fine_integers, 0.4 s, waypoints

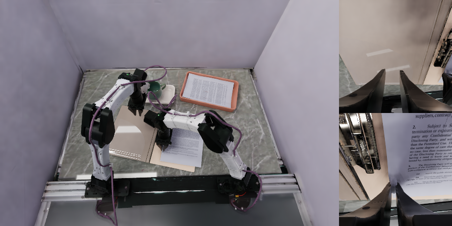R 196 45 22, -1 -1 -100, -20 -98 1, 8. L 357 172 116, 13 -3 -99, -23 -97 0, 24. Camera -180 31 957, 53 -2 -85, -3 -100 1
19635,4464,2196,31118,-3211,-145,832,35656,17182,11641,31012,-3687,2051,2419

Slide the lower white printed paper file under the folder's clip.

18878,5805,2255,31177,-3193,-211,0,35640,17187,11642,31009,-3682,2037,2358
